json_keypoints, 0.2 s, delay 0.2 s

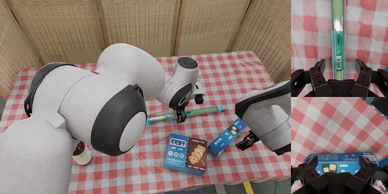R 301 -415 86, 16 11 -98, -55 83 0, 85. L 475 -184 31, -2 -2 -100, -100 -6 2, 62. Camera 13 18 837, 58 -7 -81, -11 -99 1
{"right": {"points": [282.0, -428.6, 204.0, 330.2, -459.2, 86.1, 272.1, -371.8, 86.4]}, "left": {"points": [477.2, -181.4, 150.6, 434.3, -186.4, 31.4, 515.9, -181.6, 29.9]}}

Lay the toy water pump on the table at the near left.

{"right": {"points": [275.0, -424.9, 201.5, 324.1, -455.7, 84.1, 266.6, -367.9, 83.9]}, "left": {"points": [476.0, -184.0, 149.4, 435.3, -187.7, 29.4, 516.5, -181.5, 29.4]}}
